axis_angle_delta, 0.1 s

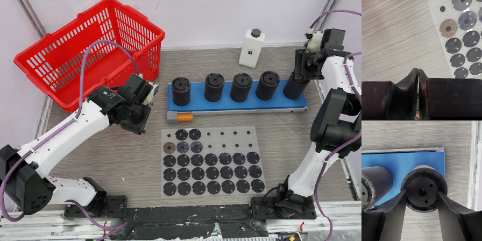R 448 -412 144, 62 1 -78, 0 -100 -1, 45. L 212 156 169, 39 -14 -91, -35 -94 0, 0. Camera -201 4 945, 50 3 -87, 1 -100 -2

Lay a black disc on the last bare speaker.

right position: 0.2 -0.1 0.4; rotation: -0.39 -0.81 -0.44 0.6; gripper: 3.9
